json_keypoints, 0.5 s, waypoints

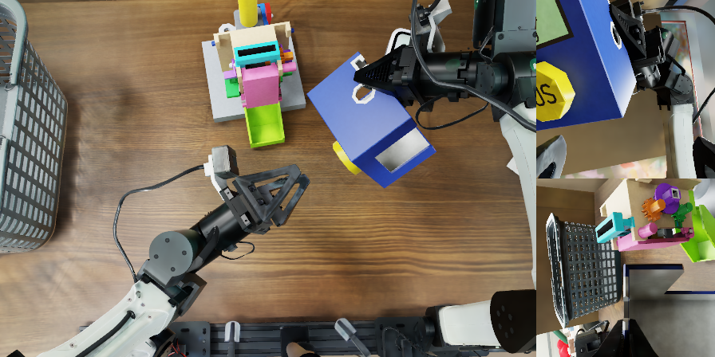R 366 -101 325, 30 80 -52, -5 -53 -85, 3. L 224 2 302, 51 -82 27, -14 23 96, 80. Camera 44 41 903, 29 0 -96, -2 -100 0
{"right": {"points": [330.2, -197.4, 387.2, 366.9, -95.1, 334.9, 365.7, -107.3, 315.3]}, "left": {"points": [163.2, 99.8, 269.8, 217.4, 13.0, 349.8, 231.0, -9.9, 253.8]}}

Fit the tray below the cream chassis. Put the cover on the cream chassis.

{"right": {"points": [291.6, -180.8, 436.5, 315.1, -67.3, 403.8, 316.0, -74.7, 385.2]}, "left": {"points": [147.5, 110.3, 272.4, 188.1, 18.5, 354.9, 192.1, -11.2, 259.8]}}
